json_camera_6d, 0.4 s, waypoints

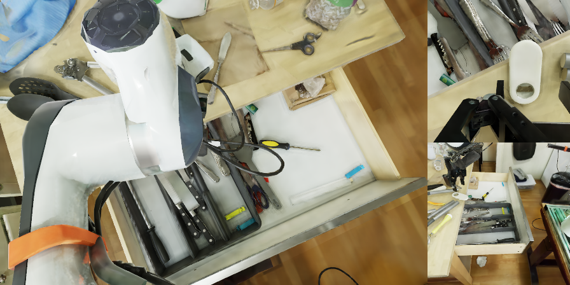R -82 -60 563, 1 14 99, -100 -6 1, 65. Camera 622, 0 -16 -99
{"arm": {"position": [-0.082, -0.060, 0.563], "rotation": [-0.057, 0.989, -0.139, -0.998, -0.056, 0.014], "gripper": 0.065}}

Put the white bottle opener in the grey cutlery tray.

{"arm": {"position": [-0.084, -0.057, 0.626], "rotation": [-0.014, 0.987, -0.158, -1.000, -0.013, 0.006], "gripper": 0.065}}
